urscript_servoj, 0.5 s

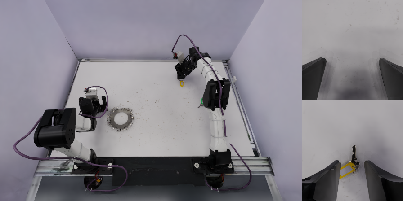R joints 6 149 137 -52 -26 -39, 572 -194 57, 37 47 -80, 78 -62 -1, 38. L joints 5 95 19 50 -2 2, 364 345 36, 90 12 -43, 11 -99 -5, 85. Camera -112 9 851, 52 0 -86, -1 -100 0
servoj([0.1051, 2.5938, 2.3997, -0.9048, -0.4479, -0.6825]) # right
rq_move(142) # right
servoj([0.0898, 1.6546, 0.3353, 0.8813, -0.0356, 0.0288]) # left
rq_move(0) # left

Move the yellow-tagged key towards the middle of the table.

servoj([0.1038, 2.6073, 2.3505, -0.8010, -0.4723, -0.6617]) # right
rq_move(143) # right
